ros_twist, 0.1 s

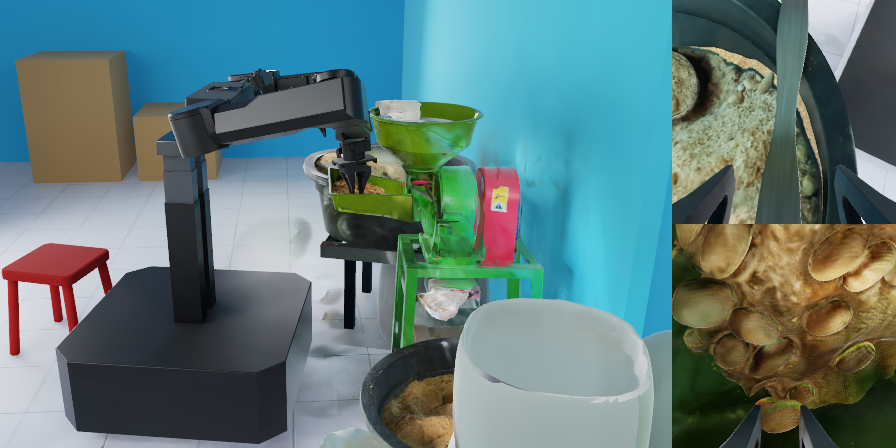R 349 -30 633, 8 -4 -100, 90 44 6, 19. L 239 397 692, 25 -51 -82, -90 -43 0, 54. Camera 488 -1762 1181, -10 93 -34, 99 11 0

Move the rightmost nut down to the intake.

right_twist: {linear: {x: 0.037, y: 0.024, z: 0.000}, angular: {x: 0.12, y: -0.47, z: -0.10}}
right_gripper: {position: 0.015}
left_twist: {linear: {x: 0.000, y: 0.000, z: 0.000}, angular: {x: 0.00, y: 0.00, z: 0.00}}
left_gripper: {position: 0.055}
